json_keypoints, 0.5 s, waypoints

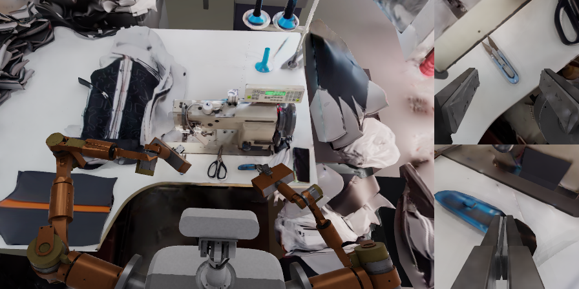R 450 -177 31, 68 43 -60, 54 -84 1, 0. L 435 166 121, 26 -19 -95, -61 -79 0, 46. Camera -5 9 1235, 42 0 -91, 5 -100 2
{"right": {"points": [368.8, -228.8, 102.1, 444.6, -168.7, 30.5, 455.5, -185.4, 30.7]}, "left": {"points": [404.6, 189.2, 234.9, 415.2, 139.8, 121.1, 455.6, 191.9, 121.4]}}

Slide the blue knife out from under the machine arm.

{"right": {"points": [361.0, -224.4, 101.8, 435.2, -162.5, 30.0, 446.4, -179.1, 30.0]}, "left": {"points": [401.8, 190.9, 230.1, 411.9, 141.4, 116.3, 452.6, 193.9, 116.5]}}
